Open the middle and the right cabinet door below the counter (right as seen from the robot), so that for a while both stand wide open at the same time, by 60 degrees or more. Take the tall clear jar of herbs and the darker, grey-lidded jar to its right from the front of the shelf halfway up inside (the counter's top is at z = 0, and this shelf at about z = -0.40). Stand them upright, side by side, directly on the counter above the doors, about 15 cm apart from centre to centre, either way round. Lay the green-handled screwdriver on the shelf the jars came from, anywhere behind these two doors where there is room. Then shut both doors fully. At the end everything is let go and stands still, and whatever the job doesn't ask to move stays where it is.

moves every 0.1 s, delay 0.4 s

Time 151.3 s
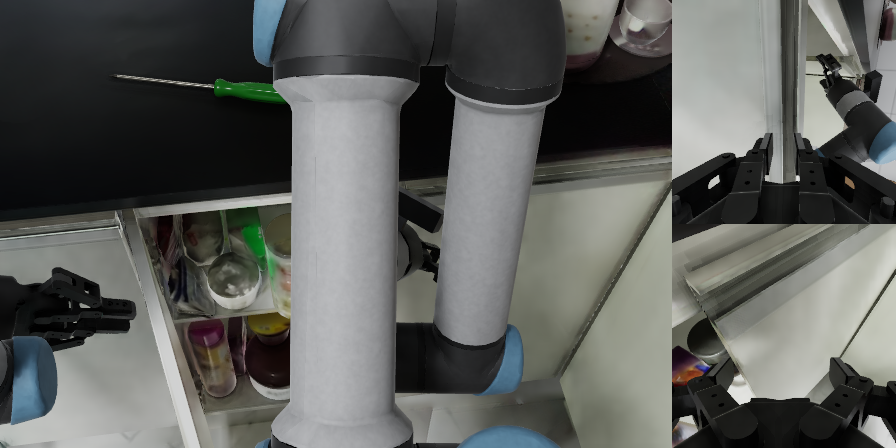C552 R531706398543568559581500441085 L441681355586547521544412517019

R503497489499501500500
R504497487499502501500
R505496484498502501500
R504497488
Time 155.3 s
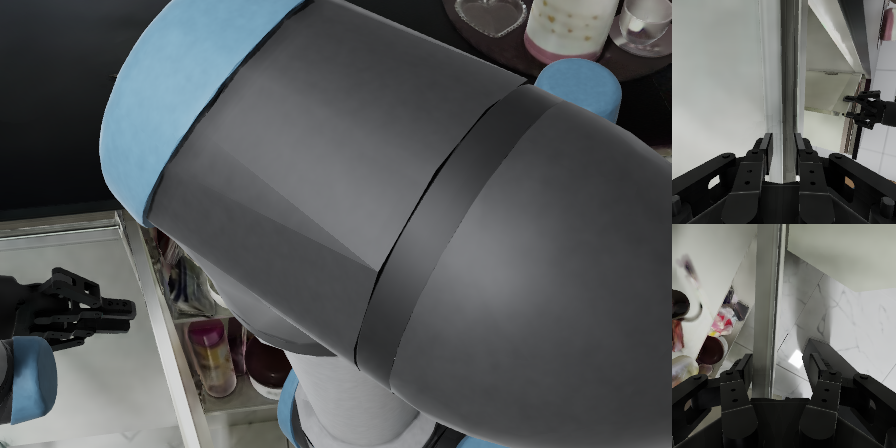C552 R556686373503600502560500420050 L441681355586547521544412517019

R514500495499496500500
R515500495499495500500
R514500495499496501500
R515499496500496501500
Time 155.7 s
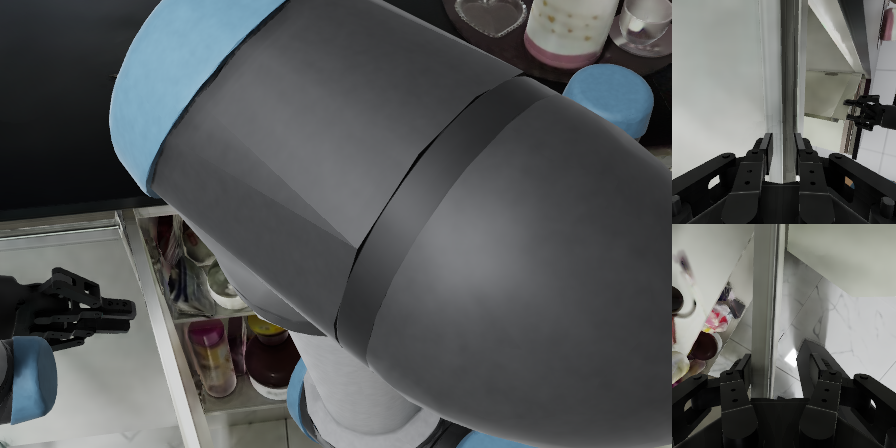C552 R562686371502600501565500424050 L441681355586547521544412517019

R515500497500496501500
R514500497500495500500
R514500497499495501500
R515499498499495501500
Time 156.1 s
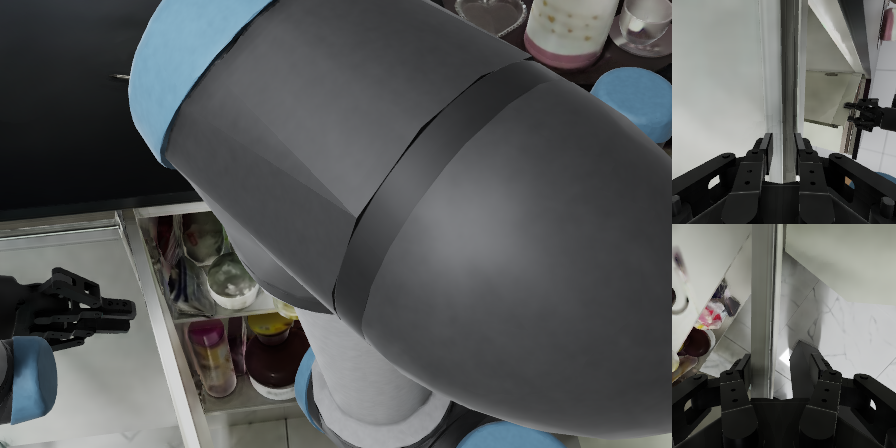C552 R567686369501600500569499428050 L441681355586547521544412517019

R515499498499496501500
R514500496500495500500
R514500494501495500500
R516500493501493500500
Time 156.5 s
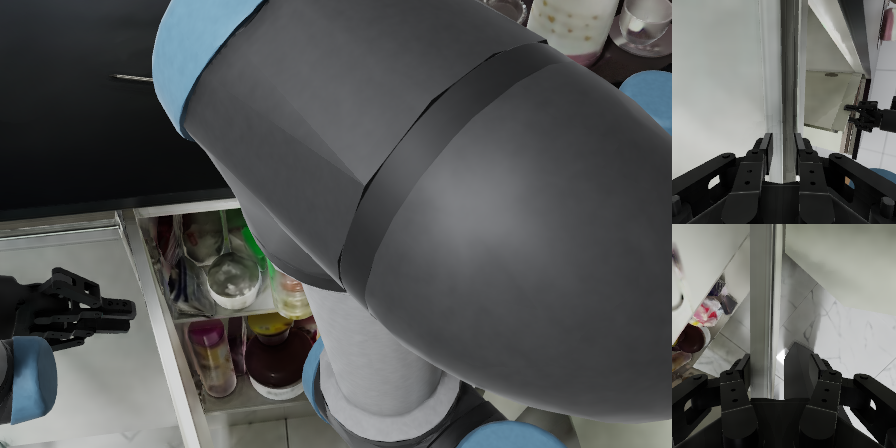C552 R572686368500600500573500432050 L441681355586547521544412517019

R510500496500496500500
R510500496500495500500
R512500496501495499500
R516500495501493499500
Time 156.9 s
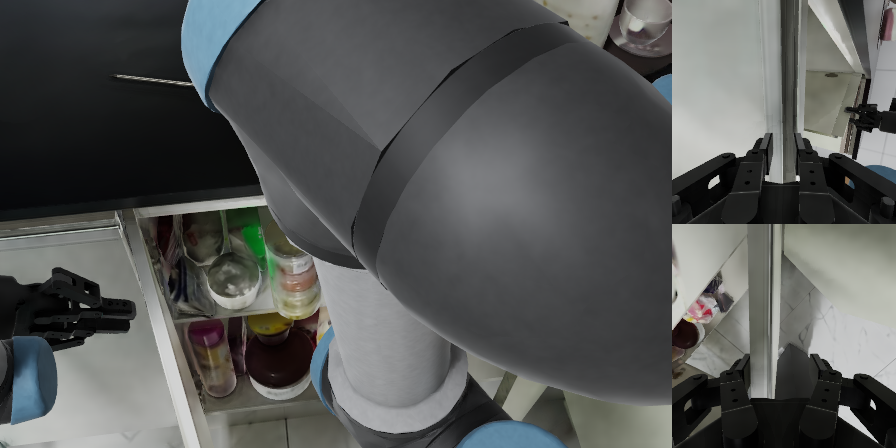C552 R577686366500600500577500437050 L441681355586547521544412517019

R516500496501493500495
R516500496500493500495
R516500496501493500500
R516500496501493500500
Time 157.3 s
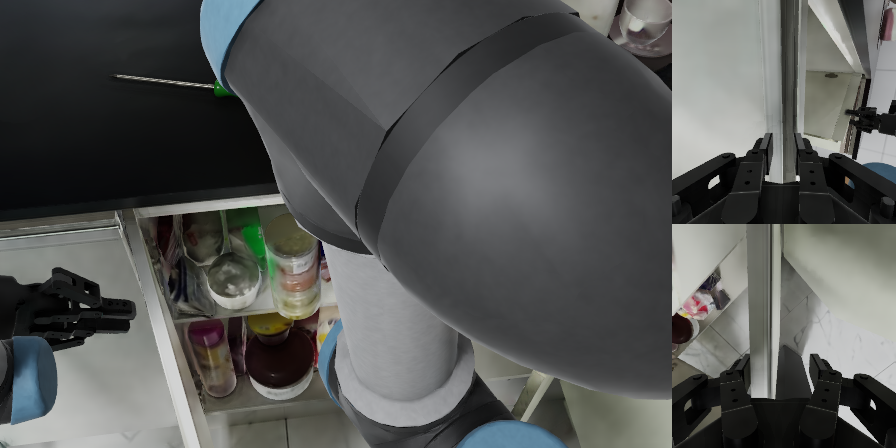C552 R582686365501600500582500442050 L441681355586547521544412517019

R517500497501493500500
R516499498500493500500
R516499499500493499500
R517499498501493500500
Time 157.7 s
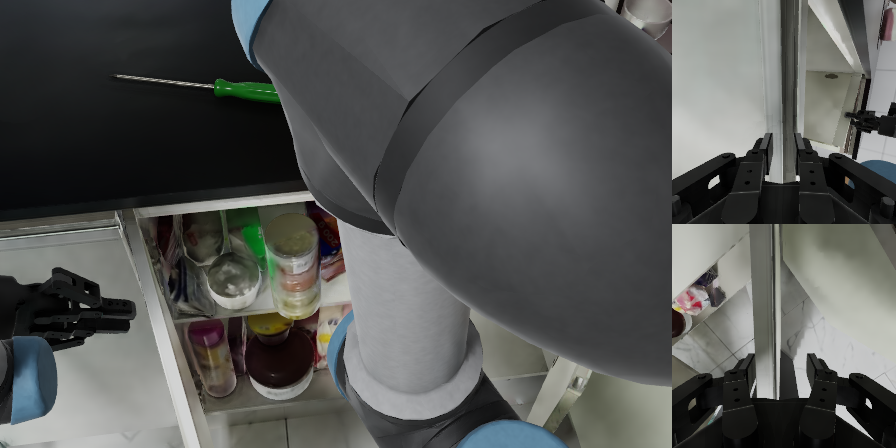C552 R587686363501600501586500449045 L441681355586547521544412517019

R517500498501493500500
R517500499501493500495
R516500500501493499495
R516500500501493500495
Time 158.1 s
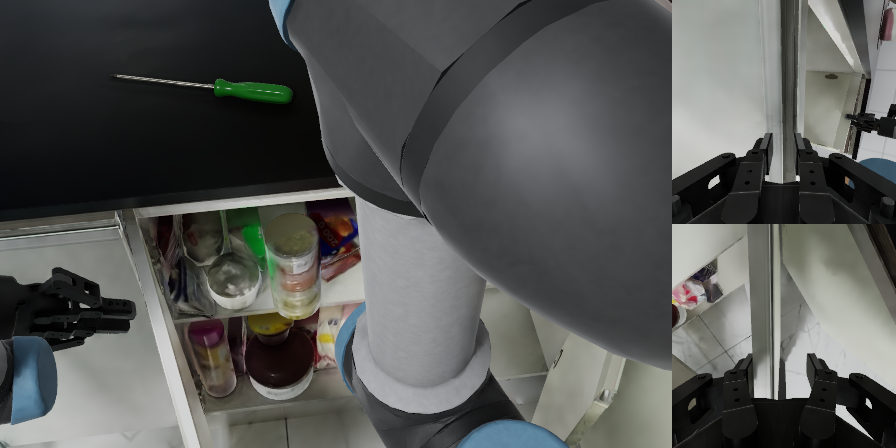C552 R593686362501600502591500458045 L441681355586547521544412517019

R510481500500496500500
R504463500
R491460504507499498540
R481470508514497496540
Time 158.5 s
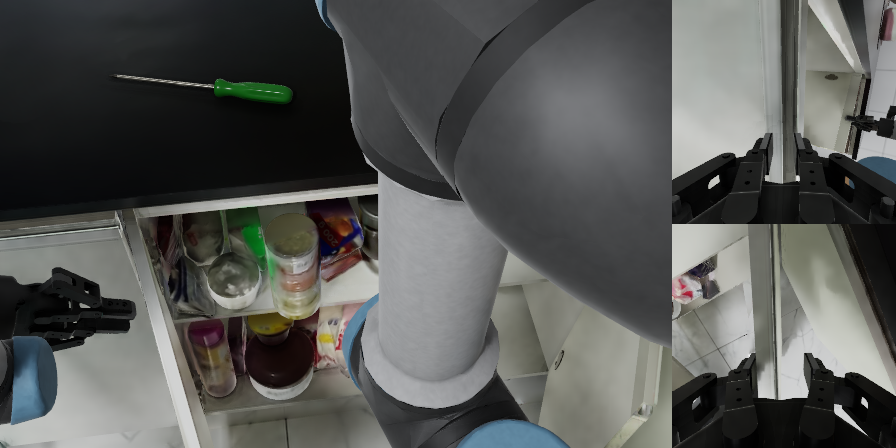C552 R599686362501600503594500466040 L441681355586547521544412517019

R474478512518495495540
R473477512518495495531
R473478511518495495519
R473478511518496495506
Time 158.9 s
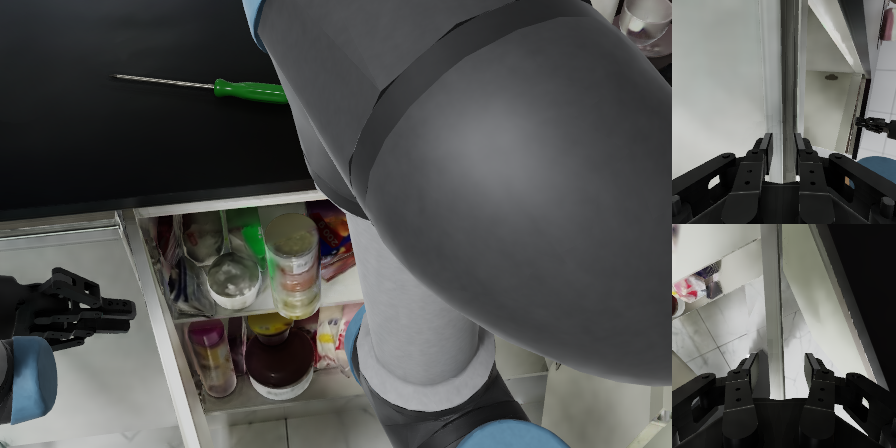C552 R598676363502600507595500469048 L441681355586547521544412517019

R483486507511497497500
R492494503505499499500
hold
hold
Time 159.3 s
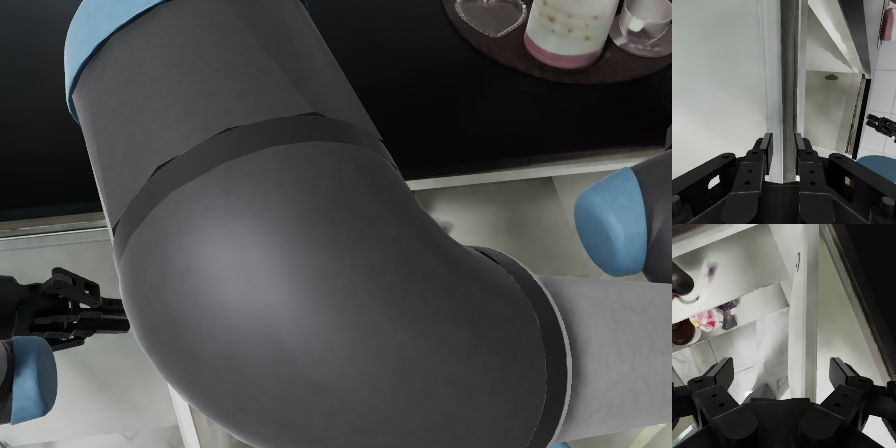C552 R589668367507595530597500475085 L441681355586547521544412517019

hold
hold
R499502501
R497507505499498501500
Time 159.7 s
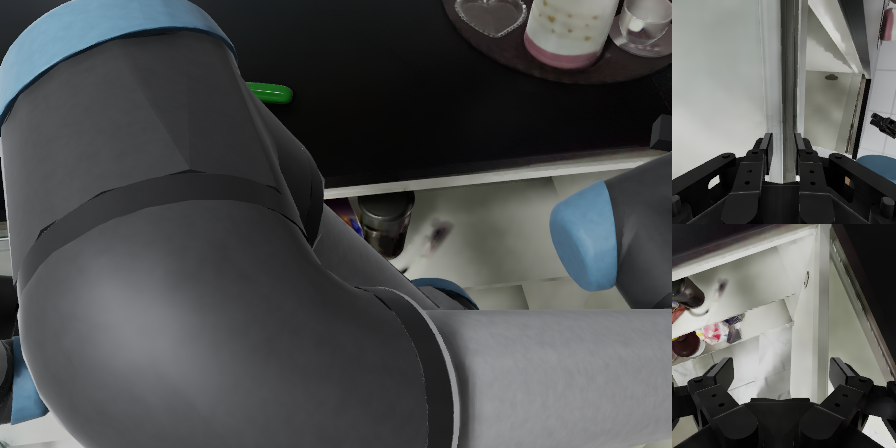C552 R586665368509593537597500477085 L441681355586547521544412517019

R494515511499496502500
R490523517499493502500
R485531522499491503500
R478538525499489504500
R471546526498488505500
R463551526498487504500
R455555524498487504500
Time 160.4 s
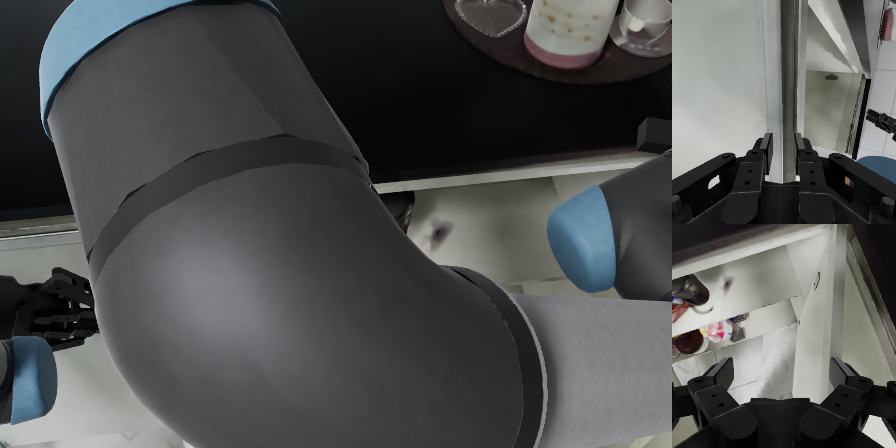C552 R584670372506593536598501481085 L441681355586547521544412517019

R447557519497486505500
R440559513497485505500
R435558506496485505500
R433556499496485504500
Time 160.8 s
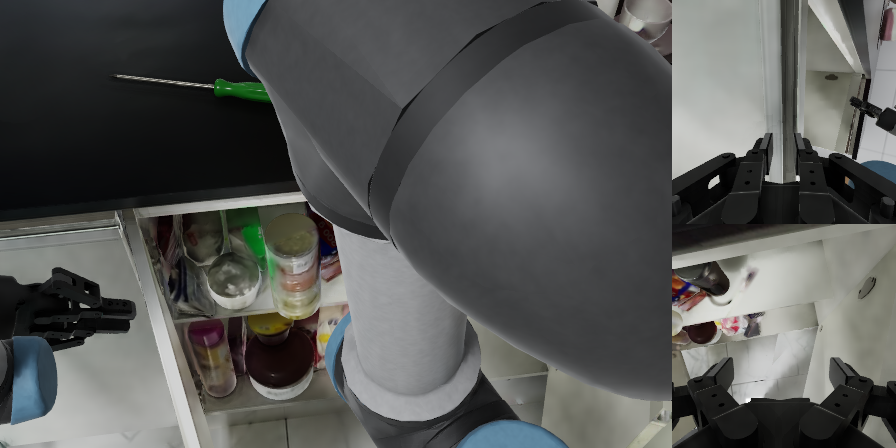C552 R573688383495594534600506498085 L441681355586547521544412517019

R433552491496486504500
R435548484496486504500
R439543479496488503500
R445537477496489503500
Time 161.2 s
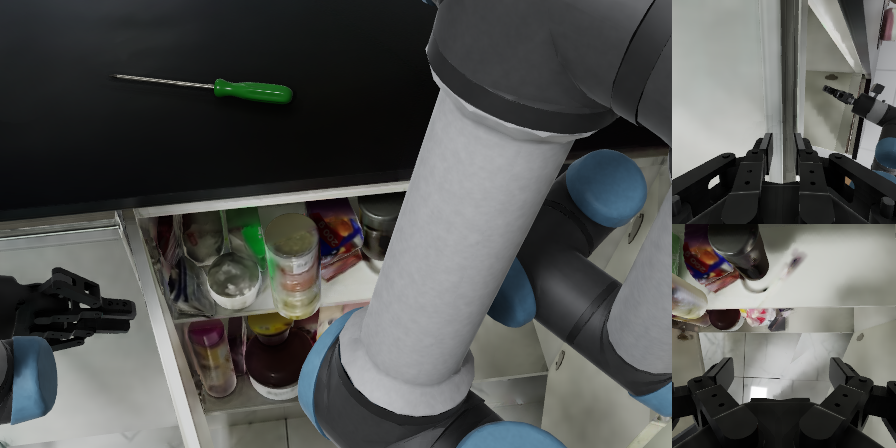C552 R552708387483594529598512516085 L441681355586547521544412517019

R453530476497490502500
R463523478497492502500
R472517481498494501500
R483511488499496501500
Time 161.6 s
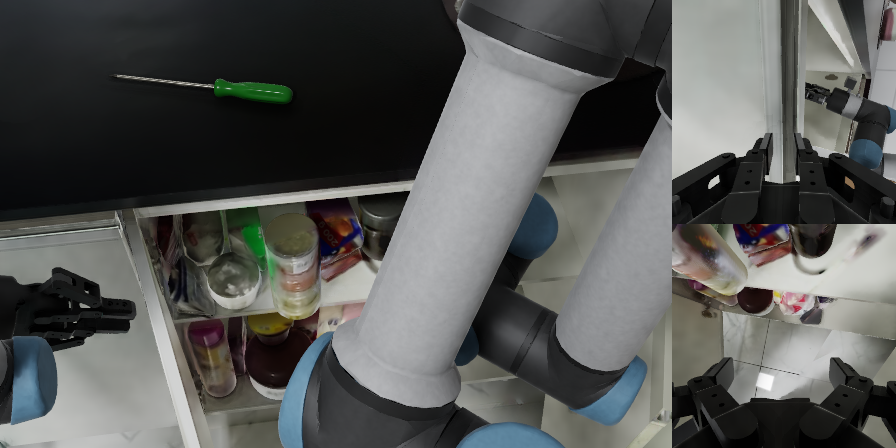C552 R529725383475595521593518531085 L441681355586547521544412517019

R492505493
R498501498
hold
hold
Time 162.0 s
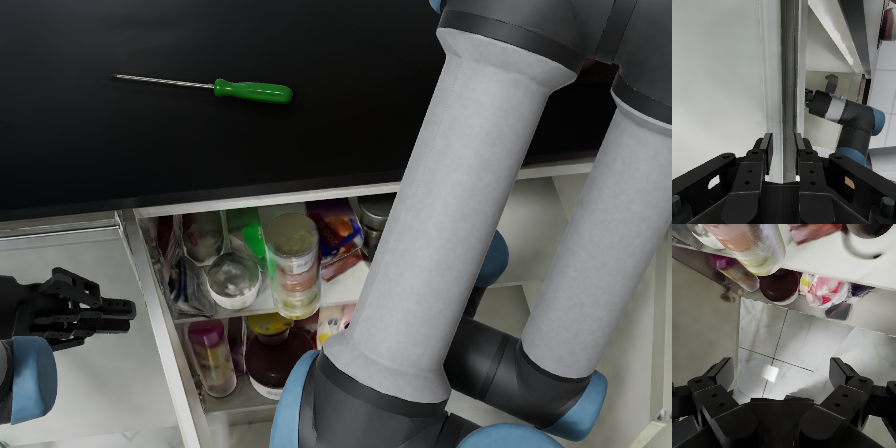C552 R516733376471595516590520539085 L441681355586547521544412517019

hold
R501503510502501501500
R507509538509502502500
R515517573519502505500
R522523599528502506500
R525525603533501507500
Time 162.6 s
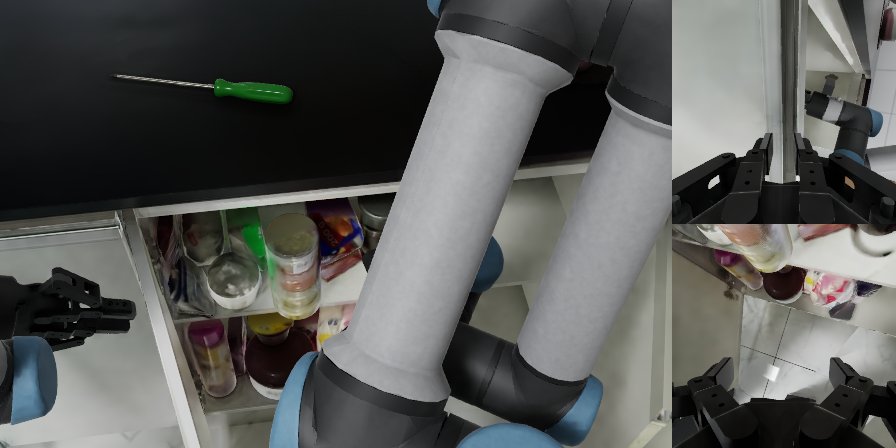C552 R515734375471594516589521541085 L441681355586547521544412517019

R525524594534500506500
R521521574532498505500
R515517551526497503500
R508511528517498502500
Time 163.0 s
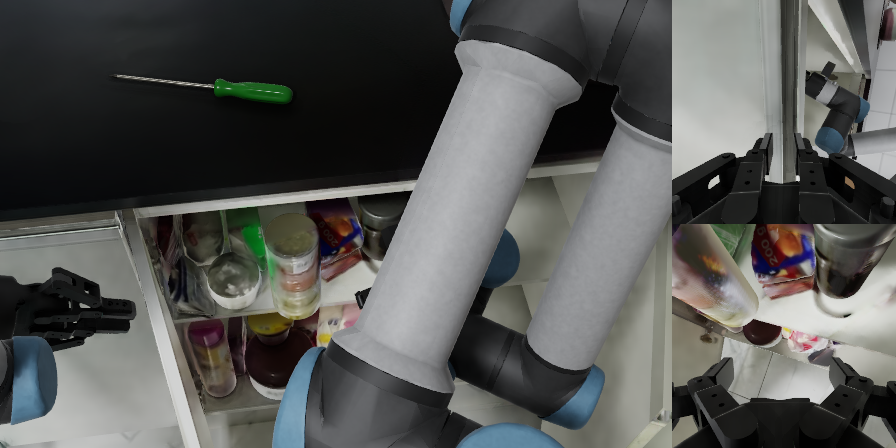C552 R521740402467586540589515543085 L441681355586547521544412517019

R504506511507499501500
R501502502
hold
hold
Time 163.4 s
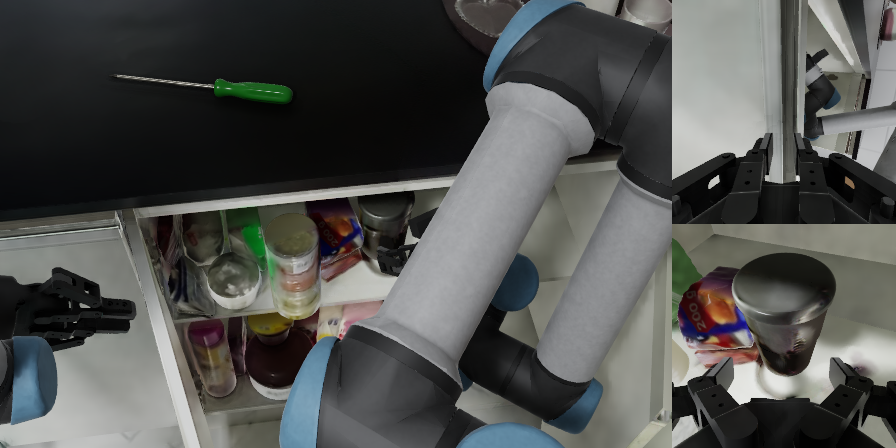C552 R528746426462565566588503548085 L441681355586547521544412517019

hold
R499503504500497500500
R497505507500494500500
R496507510501492500500
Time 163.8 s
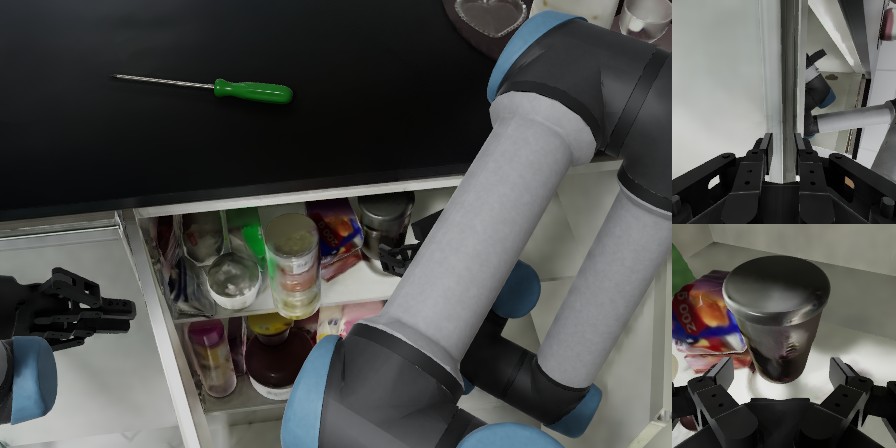C552 R529748428461560569587500549085 L441681355586547521544412517019

R495506510501492500500
R495506511501492500500
R494506510500491500500
R494506510500491500500
R494505510500491499500
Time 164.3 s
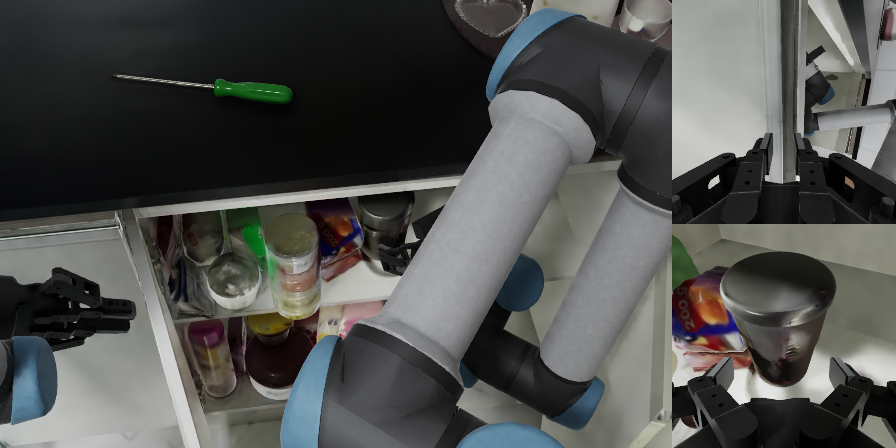C552 R528750431456560567584500555085 L441681355586547521544412517019

R494505510501491499500
R493505510501491500500
R493506510501490500500
R493506510500491500500
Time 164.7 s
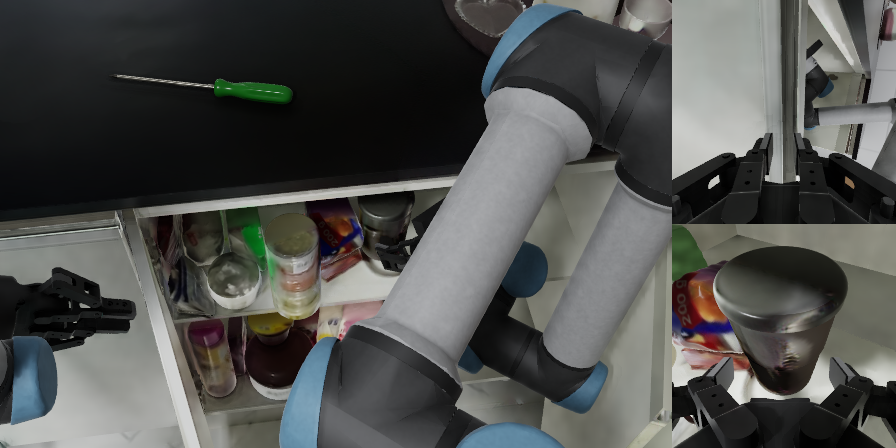C552 R526753434449560561577501564085 L441681355586547521544412517019

R494505510501491500500
R493505510501491500500
R494504508501491500500
R494503507500493499500
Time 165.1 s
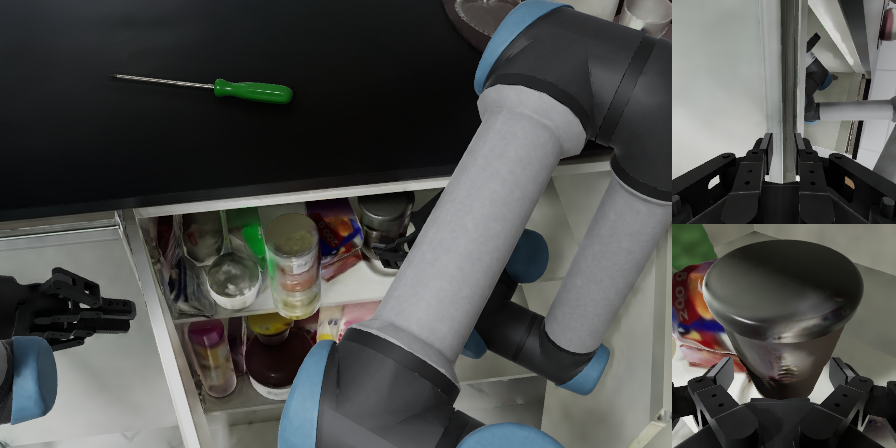C552 R524756437442560555569501572085 L441681355586547521544412517019

R496501505500495500460
R497500504501497500460
R499499503501498500460
R500499502501499500460
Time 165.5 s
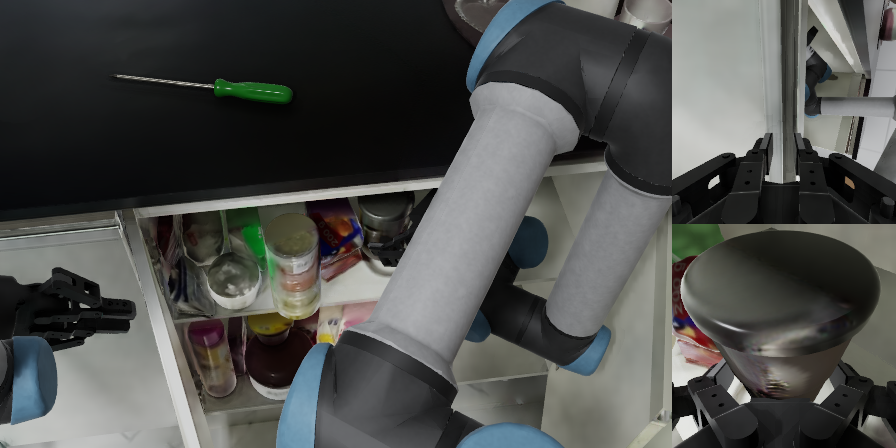C552 R521758439437560549561501579085 L441681355586547521544412517019

R500499502500500500460
R500498502500500500460
R500492501
R500485501
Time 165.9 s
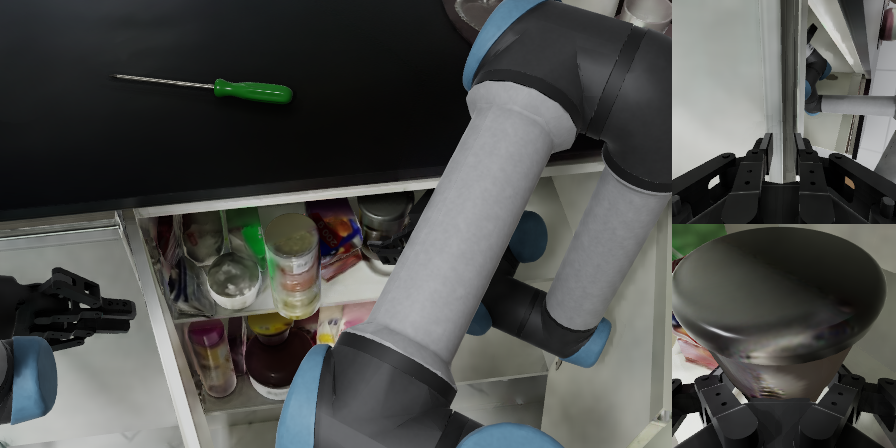C552 R520759440435560546558501581074 L441681355586547521544412517019

R503485497501508500490
R506489493501516500490
R509493488500522500490
R509493487499521500490
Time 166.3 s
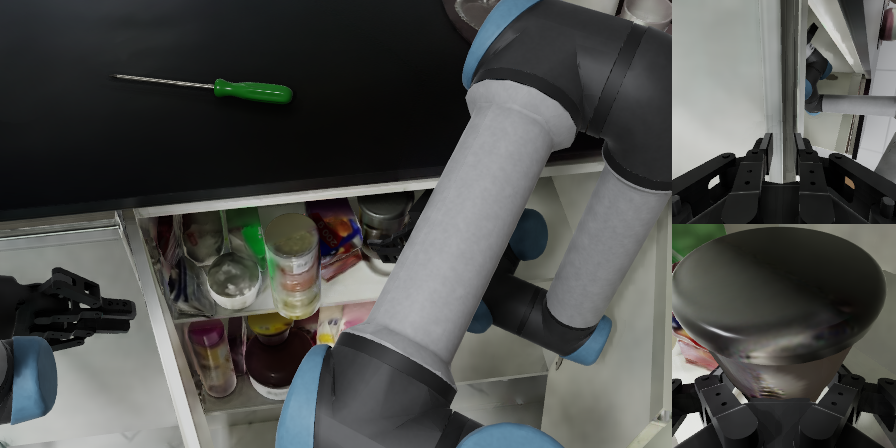C552 R520757440435560546558501581074 L441681355586547521544412517019

R509494487499521500490
R508495487499521500490
R509495487499522501490
R508495487499522501490
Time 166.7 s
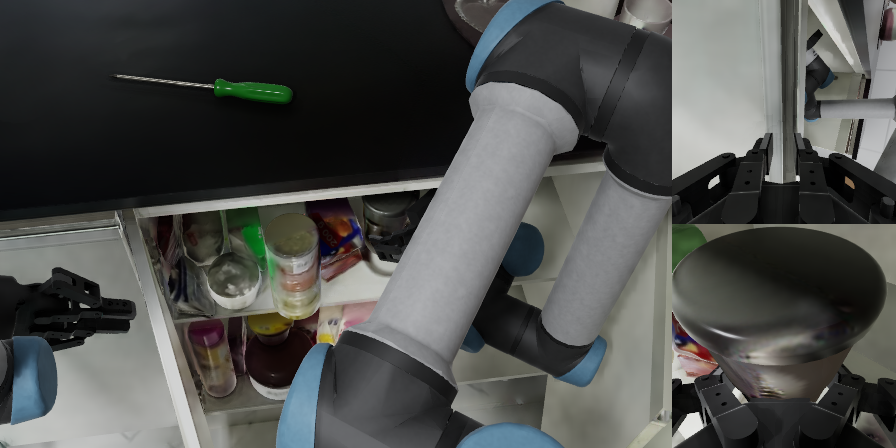C552 R523753438445560558573499569074 L441681355586547521544412517019

R508495487500522501490
R507495486500522500490
R508495486499522500490
R508495485499521500490
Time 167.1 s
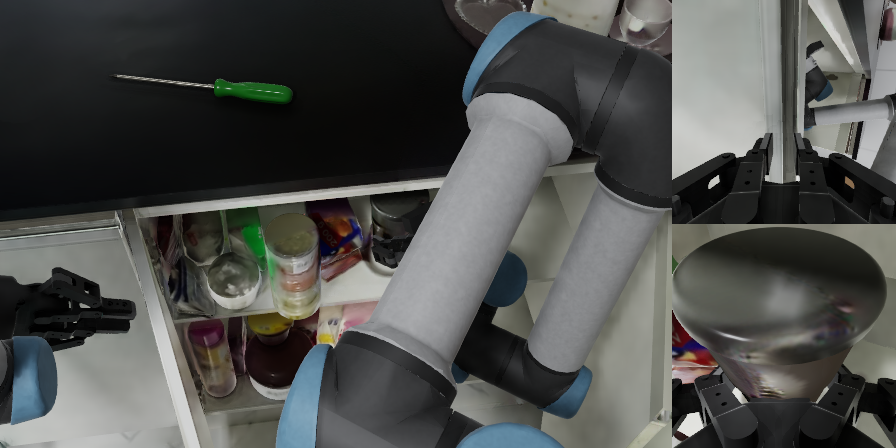C552 R526750434463560571588500547074 L441681355586547521544412517019

R508495486499521501490
R507495486500521501490
R507495486500522501490
R507495485500521500490
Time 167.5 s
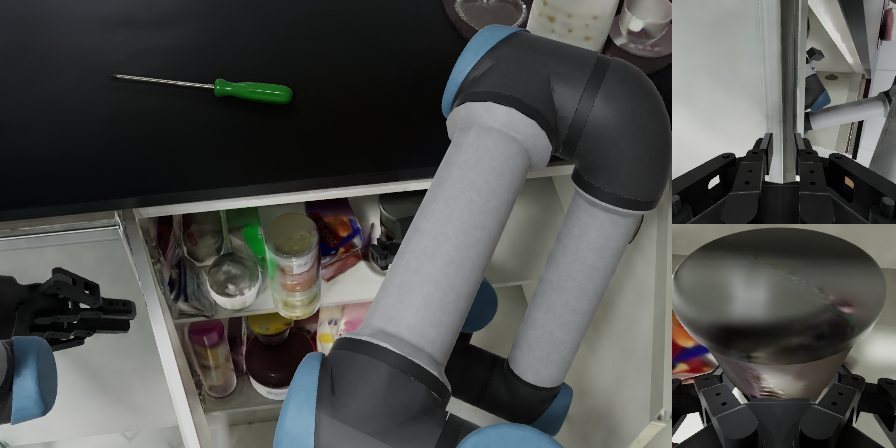C552 R529748430484560578598499521074 L441681355586547521544412517019

R505497489499514500490
R501490483499513500490
R499482477500515500490
R494469463500519500490
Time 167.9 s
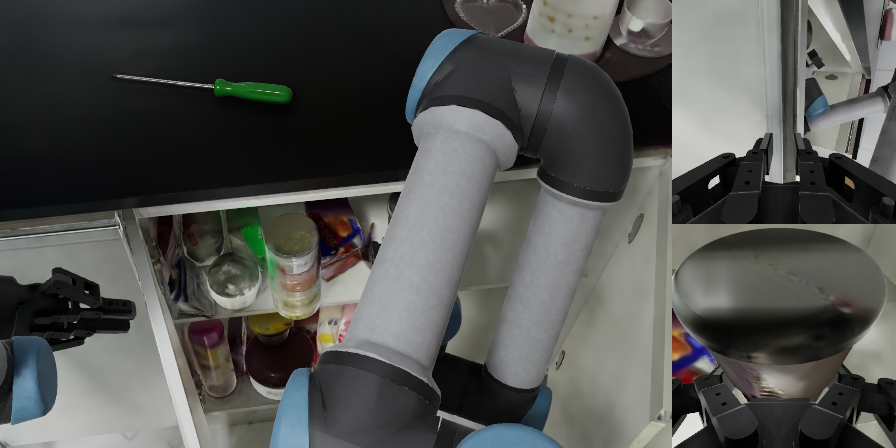C552 R533745425505560580600500494074 L441681355586547521544412517019

R491463457500518500490
R488458452500518501490
R488457453501518500490
R488457453501518500490
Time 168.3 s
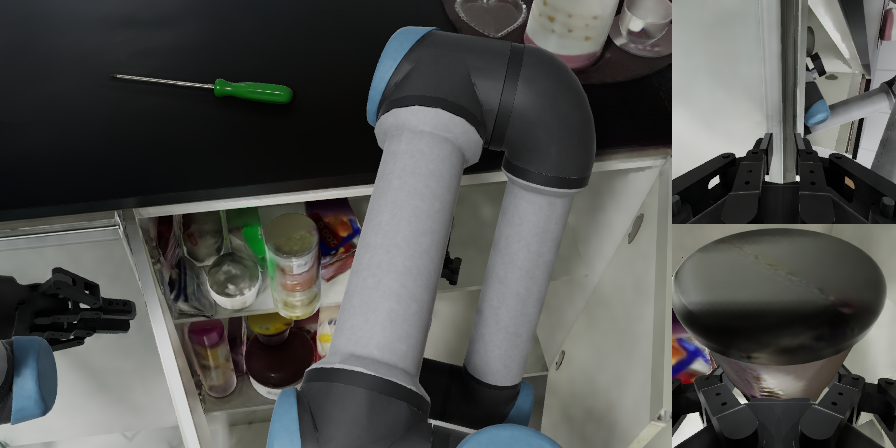C552 R533741418521560577597500474074 L441681355586547521544412517019

R488457453501518500490
R489456455500516500490
R489454459500514500490
R490448472500507500490
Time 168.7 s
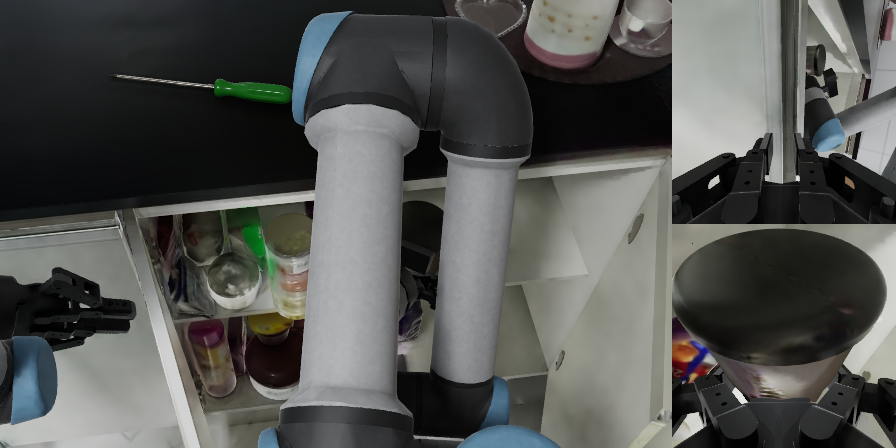C552 R529727401538561570588500453074 L441681355586547521544412517019

R491443484501501500490
R493438496501494500490
R494436500501491500490
R494435502500490500490
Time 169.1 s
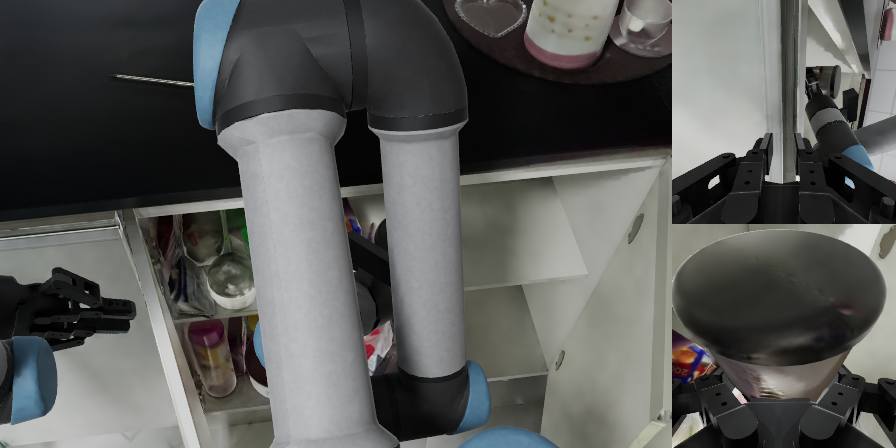C552 R524711385550561562578499437074 L441681355586547521544412517019

R494435502500490500490
R494435502500490500490
R495435502501490500490
R494436502501490500490
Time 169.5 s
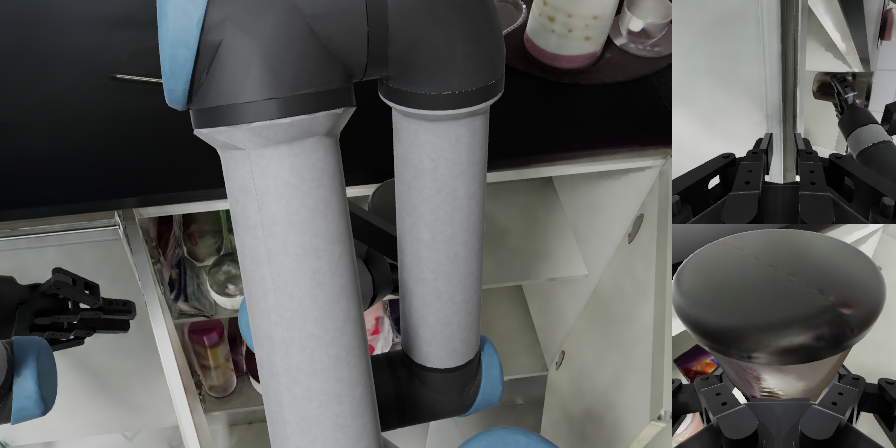C552 R521689383546560565582500442074 L441681355586547521544412517019

R494436502501490501490
R496458501500494501490
R499481501
hold
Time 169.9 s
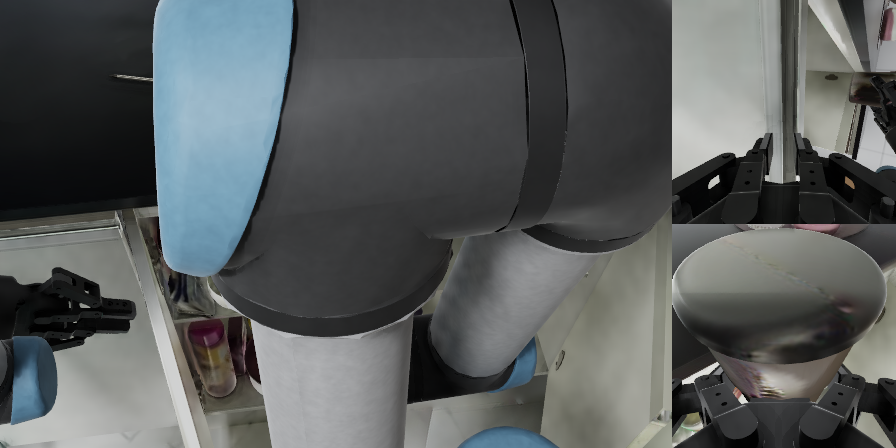C552 R519665384537560570588499453074 L441681355586547521544412517019

hold
hold
hold
R501499510500499500490
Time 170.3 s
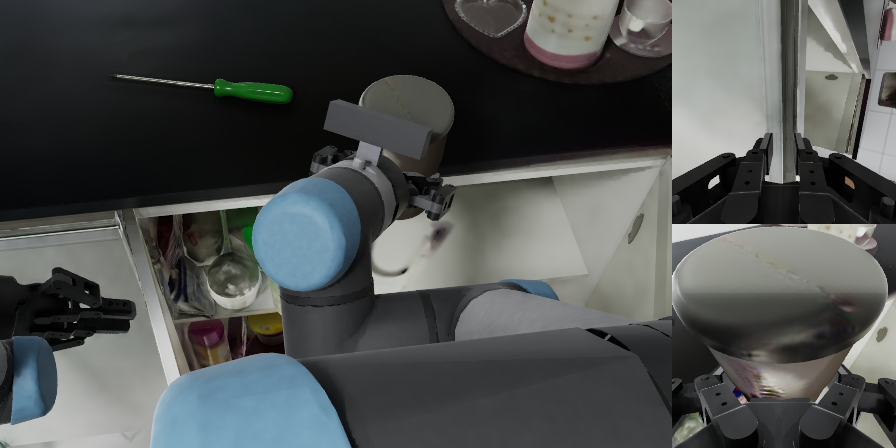C552 R518652385532561573592500460074 L441681355586547521544412517019

R503499536499496500490
R509501570499493500490
R519505594499490501490
R530510600500490500490
R535512587501490500490
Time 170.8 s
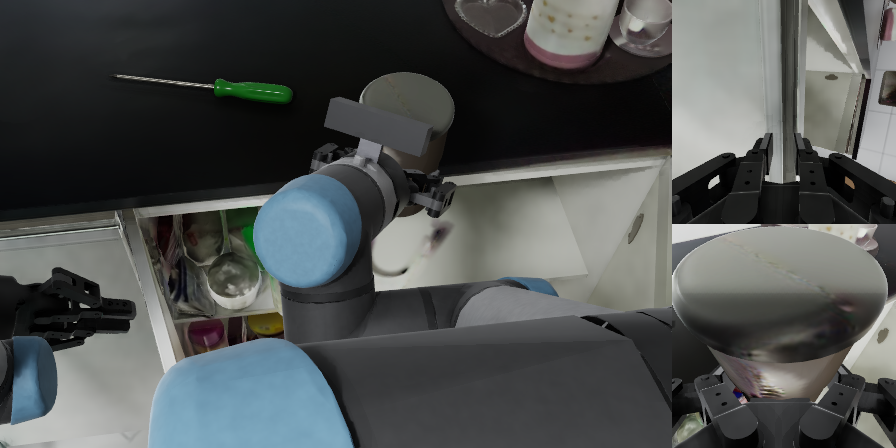C552 R518652387531561573592500460074 L441681355586547521544412517019

R528511559501493499490
R515506526501497500490
R504502506
hold
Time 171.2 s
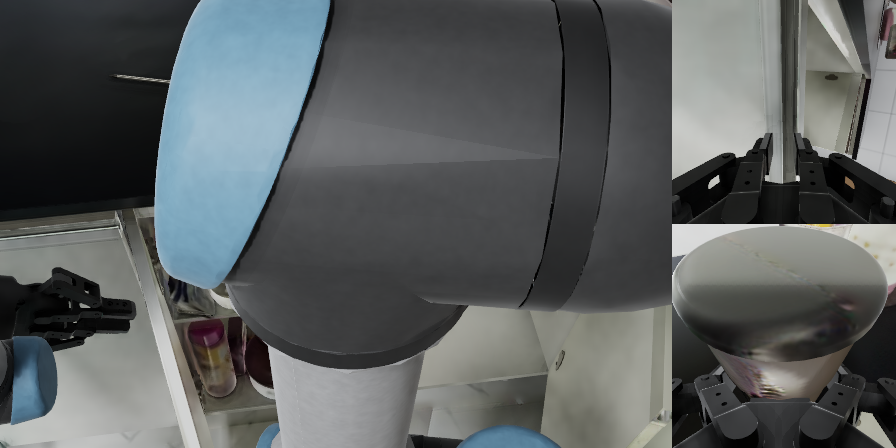C552 R526654419523561576596500471074 L441681355586547521544412517019

hold
hold
R500504500
R500507500
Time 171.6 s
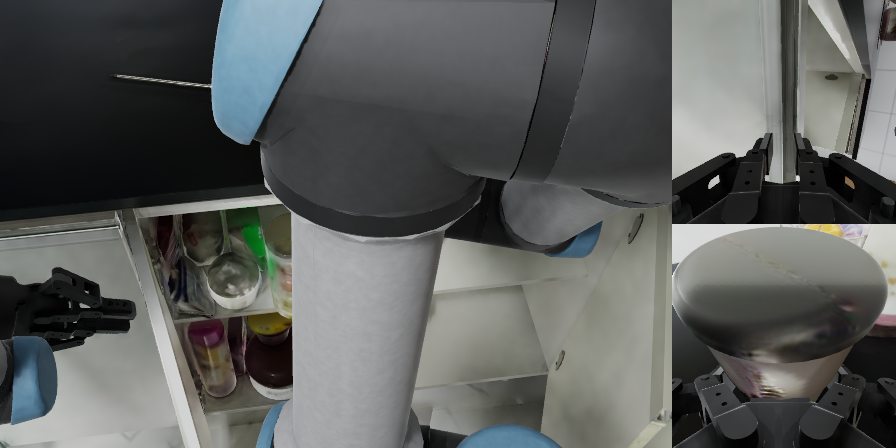C552 R532656429520560578597500475074 L441681355586547521544412517019

R500510500
R500510499
R500508499
R500507499
R500505500500500500514
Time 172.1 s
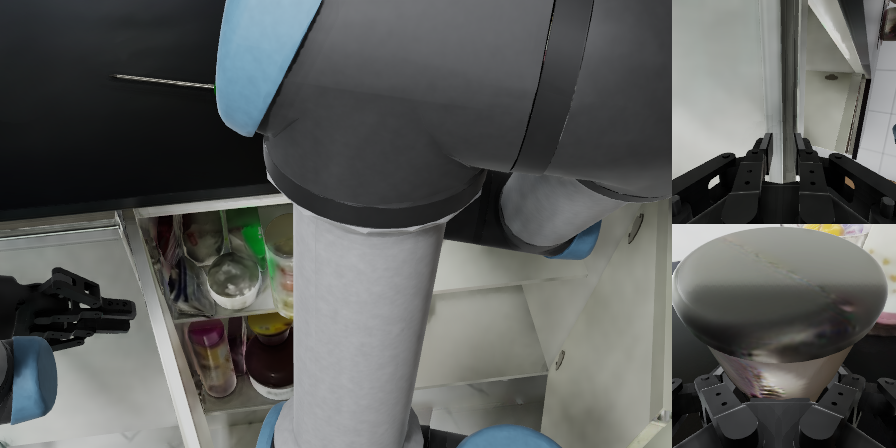C552 R532657429520560577597500475074 L441681355586547521544412517019

R499504500500500500512
R500502499500500500512
R500501499500500500506
R498493490
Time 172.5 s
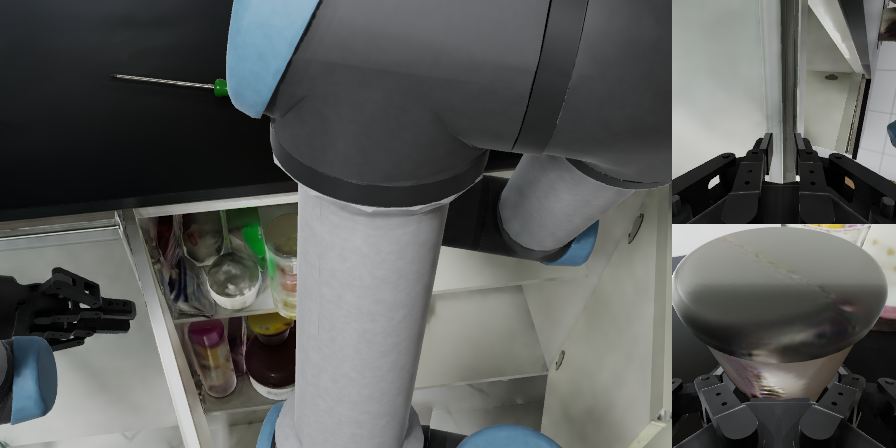C552 R532659429520560578597500475074 L441681355586547521544412517019

R495485481
R492472467
R490465460
R487465462499495500500
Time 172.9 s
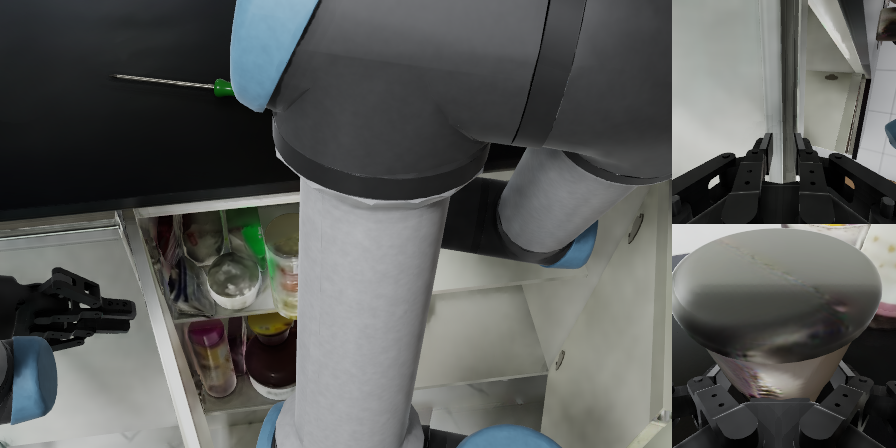C552 R532660429520560578597500475085 L441681355586547521544412517019

R486470469498491500500
R484478481497485499500
R483482486497482499500
R482486491496479499500
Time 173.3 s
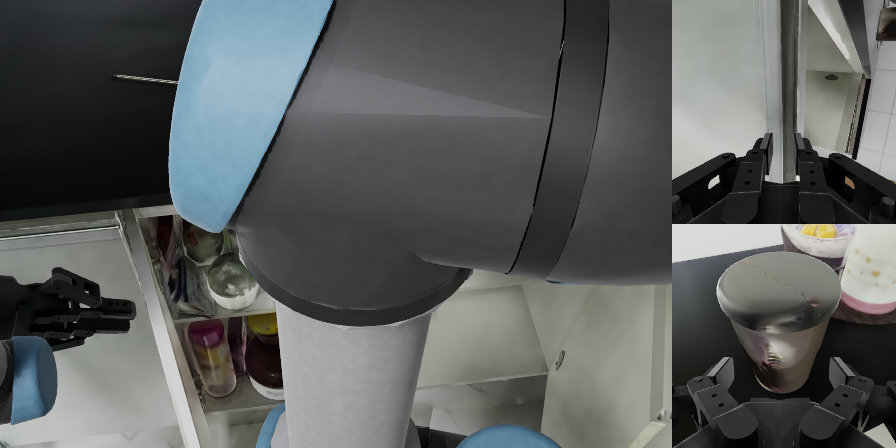C552 R529650418519560578597500476085 L441681355586547521544412517019

R482486491496479500500
R482486491496479500500
R483485491497479499500
R483484492497479499500
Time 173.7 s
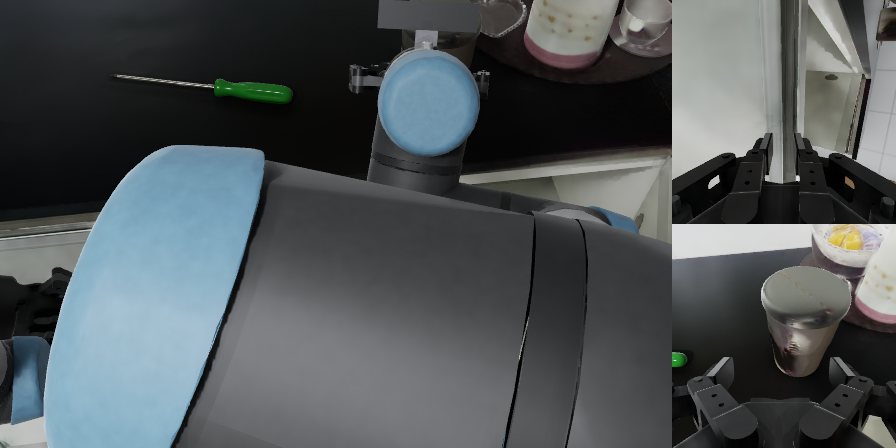C552 R523642411505563577600499495085 L441681355586547521544412517019

R483484492497480499500
R483484492496480500500
R483484491497480499500
R489489495498487499500
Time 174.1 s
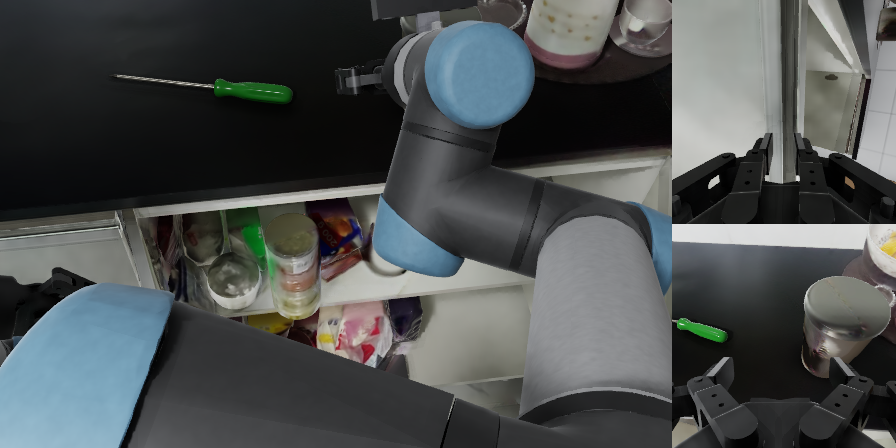C552 R516638408485567573598499522085 L441681355586547521544412517019

R496494498500494499500
R500498500
hold
hold
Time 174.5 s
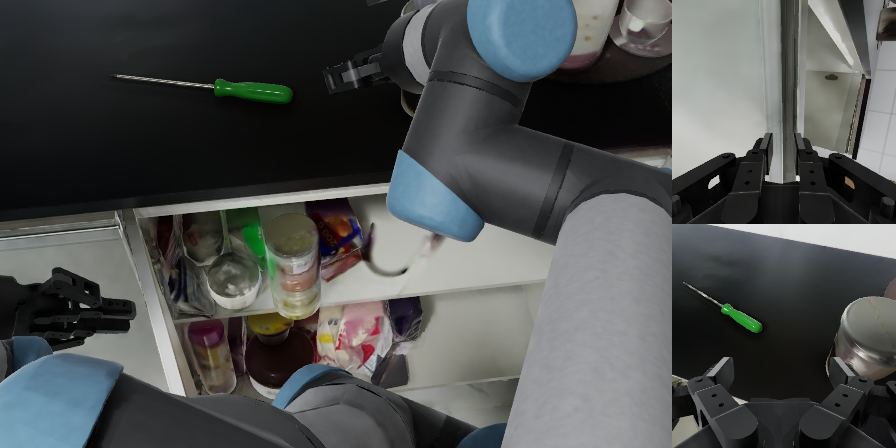C552 R510633405468571563589500545085 L441681355586547521544412517019

hold
hold
R498500503499498500500
R493502512497491497500
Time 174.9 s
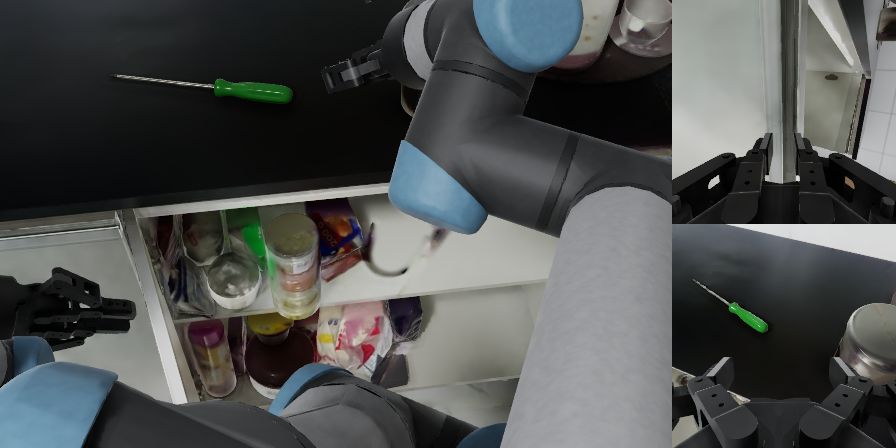C552 R509632405466571562588500548085 L441681355586547521544412517019

R483507525495481494500
R473515536494471491500
R463526543493464491500
R456535545493460491500
R451543542493460493500
R451545534495464494500
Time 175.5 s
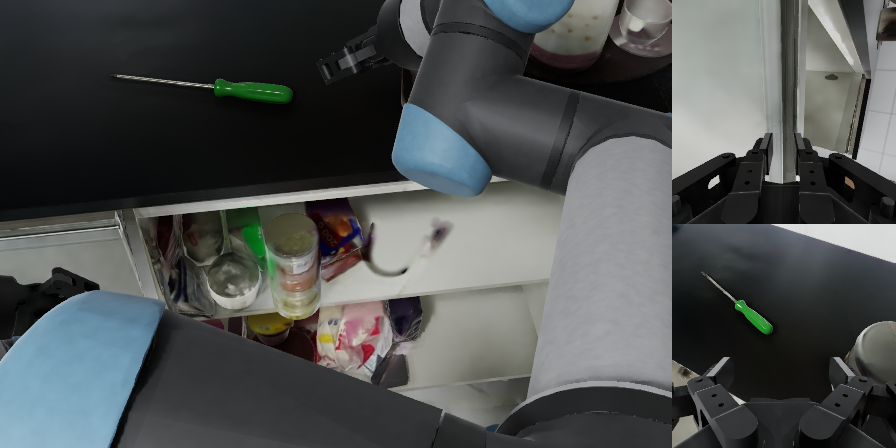C552 R506633410461575554580498560085 L441681355586547521544412517019

R457542525496471496500
R471530514497481497500
R487515506498491499500
R497505501
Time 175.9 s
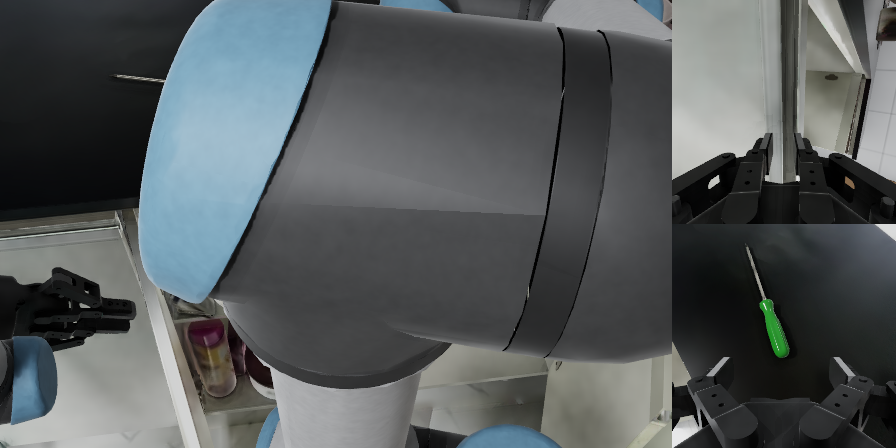C552 R492643425451582529547497588085 L441681355586547521544412517019

R500502500
R500502500
R500502500
hold
